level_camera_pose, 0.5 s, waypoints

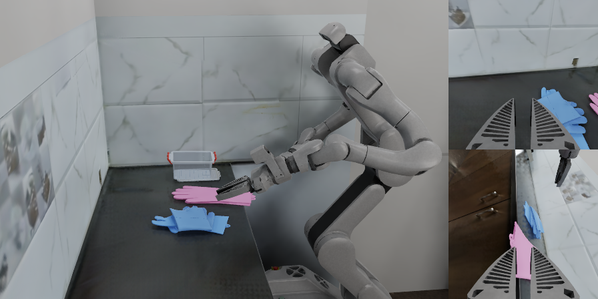R 130 833 1837, -70 26 -67, -37 -93 2, 28. L -11 681 1436, -90 43 4, 4 0 100, 31. Camera 872, 0 34 94, 100 0 0
R532708709430526433463407502028 L497670609410543504504500600031

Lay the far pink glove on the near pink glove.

R543700713424524440459410515030 L497670609410543504505500600032
